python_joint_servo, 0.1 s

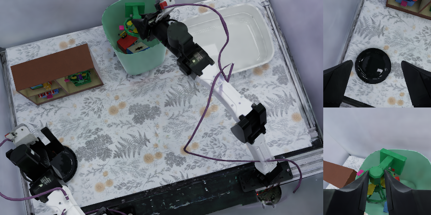R joints 27 130 132 -7 -1 19, 595 12 351, 89 46 -7, 41 -85 -32, 29. L joints 27 70 61 -34 6 5, 305 443 210, 71 24 -67, 33 -94 0, 92. Camera 57 88 1387, 22 -6 -97, -27 -96 0
right.servo_j([0.468, 2.268, 2.312, -0.116, -0.015, 0.340])
right.gripper.move(0.029)
left.servo_j([0.470, 1.219, 1.073, -0.598, 0.107, 0.089])
left.gripper.move(0.092)

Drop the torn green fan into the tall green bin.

right.servo_j([0.473, 2.269, 2.345, -0.107, 0.009, 0.317])
right.gripper.move(0.069)
